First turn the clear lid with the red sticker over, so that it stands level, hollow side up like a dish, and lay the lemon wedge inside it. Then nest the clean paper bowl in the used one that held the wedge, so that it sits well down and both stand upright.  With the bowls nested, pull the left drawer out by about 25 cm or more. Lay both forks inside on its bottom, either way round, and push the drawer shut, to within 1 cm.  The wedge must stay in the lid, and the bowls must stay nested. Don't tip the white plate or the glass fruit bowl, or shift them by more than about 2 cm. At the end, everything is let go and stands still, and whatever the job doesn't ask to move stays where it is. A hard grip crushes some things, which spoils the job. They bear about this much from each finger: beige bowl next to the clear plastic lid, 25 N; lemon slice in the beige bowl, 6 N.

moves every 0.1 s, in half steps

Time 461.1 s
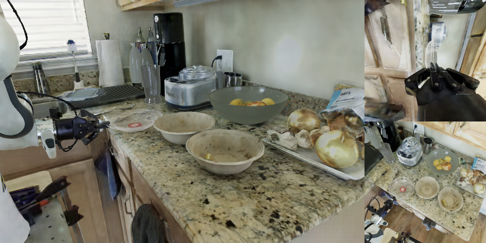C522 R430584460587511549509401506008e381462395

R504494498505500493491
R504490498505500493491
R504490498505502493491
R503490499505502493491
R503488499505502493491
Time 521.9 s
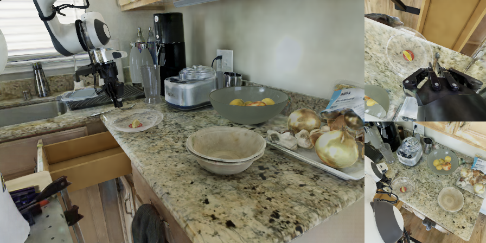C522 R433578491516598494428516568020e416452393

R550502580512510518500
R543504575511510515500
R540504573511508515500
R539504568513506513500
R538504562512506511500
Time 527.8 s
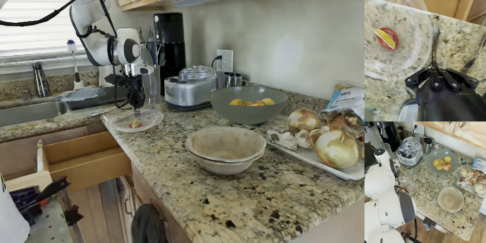C522 R447593507501600500437500577006e428470403

R480390486499498502494
R454396468497494501494
R431418445496492502494
R411456428494490501494
R405484416494490501494
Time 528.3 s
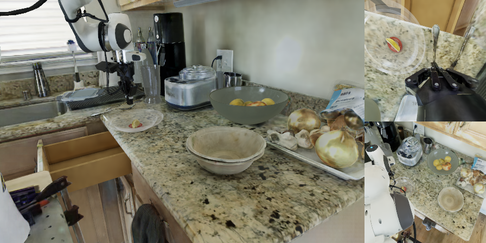C522 R438579505501600501434500575006e425460398

R407496417496490502494
R409498421497490501494
R412494423499492502494
R415490425500492500494
R414486427500490500494
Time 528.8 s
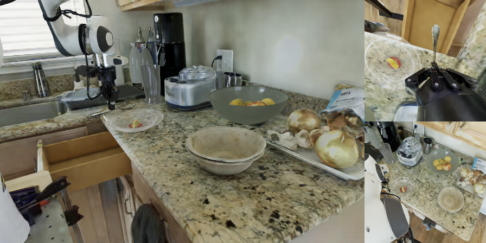C522 R421581494500600500430500571006e419453393

R415486425500490500494
R416486428500490500494
R416488428501490498494
R418490429501490498494
R416494431501490498494
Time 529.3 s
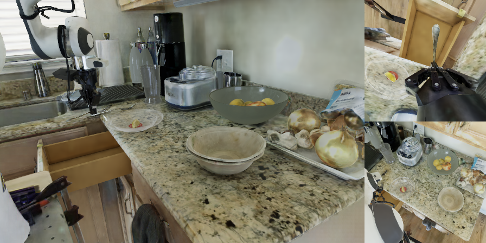C522 R405582484501600499425501567006e414448389

R421508434502492501494
R426522438502492501494
R444544447502494501494
R457560456
R475576473500496500494
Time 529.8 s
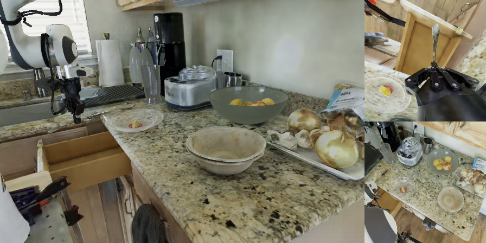C522 R393588476500600500423500563006e411447388

R486588485
R495598497e486552549
R499604502e486560553
R500604507
R497604512
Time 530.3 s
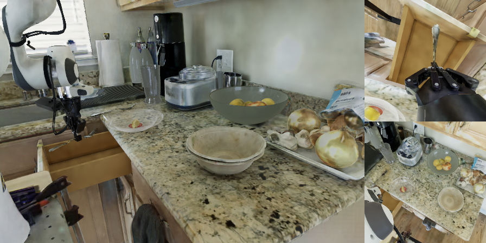C522 R392606472500600499422501563006e409456396

R497602515
R497598515
R497574515
R497564515
R497554515
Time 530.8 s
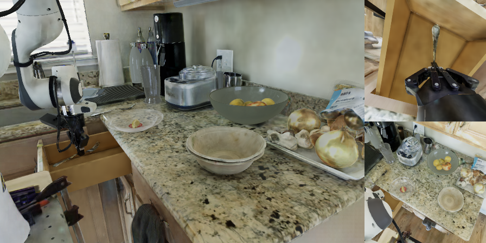C522 R392621472500600499422501562006e408466403

R497546515
R498538513
R499534512
R499530512
R499526509
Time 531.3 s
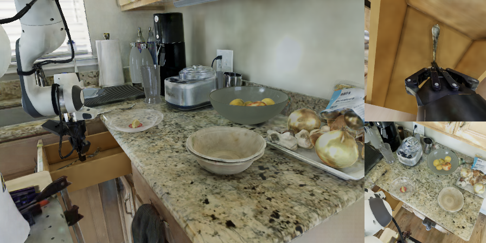C522 R392628473500600499422501562006e407471406

R499526509
R499524509
R499524509
R499520509
R500514507
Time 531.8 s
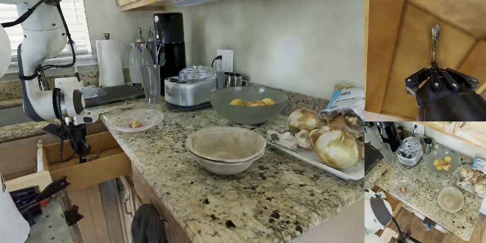C522 R392631473500600499422501562006e407474407

R498510506
R498506506
R498504506
R498504506
R499504504
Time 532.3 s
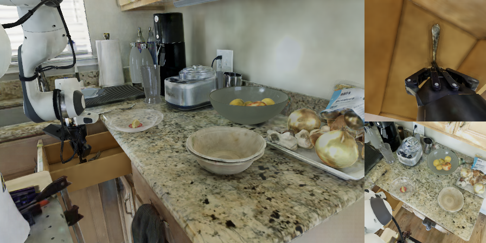C522 R392632474500600500422500562006e407475407

R501502503
hold
hold
hold
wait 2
R500500500500500500516
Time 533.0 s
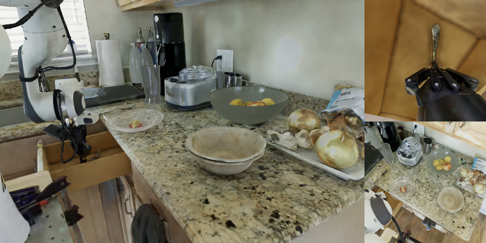C522 R392632474500600500422501562006e407475408

R500500500500500500516
R500500500500500500516
R500500500500500500507
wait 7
R500484500
R500470500
R498422499
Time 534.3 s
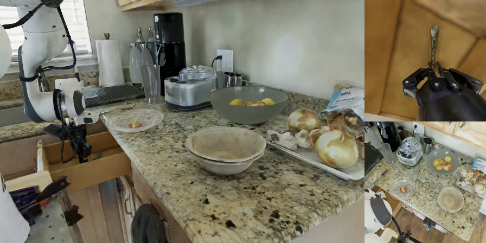C522 R392631475500600500422500562022e407474407

R499376497
R500336490
R499362477
R501354467494500501500
R504354466493502503500
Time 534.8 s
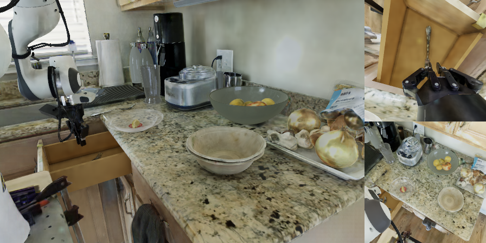C522 R391610479502600503421500562022e407461400

R506344470493504503500
R522344500493512503500
R532350527493518503500
R540388544494522505500
R541426557494522505500
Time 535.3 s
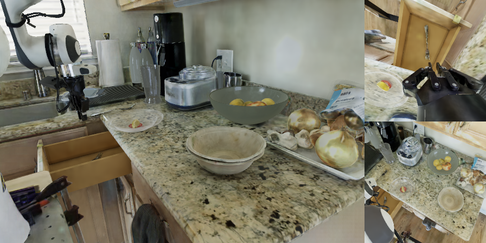C522 R397585485503600503427500568022e409450391

R538460565494522505500
R536480568494524505500
R533490576494524505500
R532494580493524507500
R533494586494524508500
